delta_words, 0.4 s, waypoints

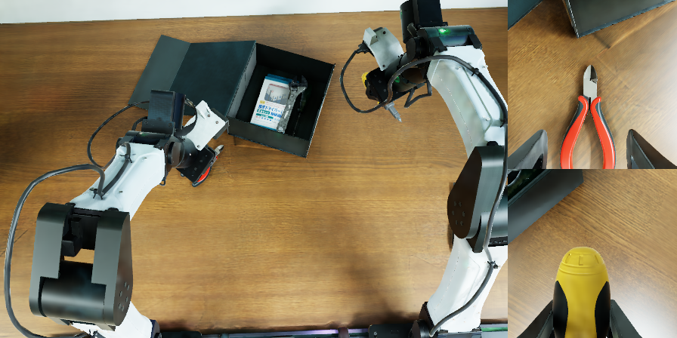R 240 795 474, -18 95 27, 86 2 51, 30. L -109 860 364, 28 90 34, 77 0 -64, 50. Camera 924, 0 93 36, 100 0 0

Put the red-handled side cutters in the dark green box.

R right 0 tipaway 0 close 30 L left 5 down 1 near 6 tipaway 1 cw 2 tipright 2 open 1
